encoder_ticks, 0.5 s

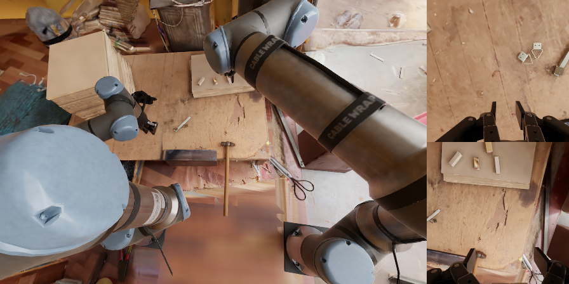R joints -50 -105 -85 -80 90 21, 541 -19 252, 0 0 -100, 32 -95 0, 88. L joints -59 -89 -137 -44 90 37, 381 383 53, 0 0 -100, -10 -100 0, 33. Camera 81 -4 767, 36 11 -93, 13 -99 -7
1484,853,1083,1135,3071,2292,88,1380,1034,491,1547,3075,2467,33

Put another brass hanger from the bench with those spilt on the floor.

1484,853,1083,1135,3071,2292,88,1223,916,612,1545,3075,2430,32
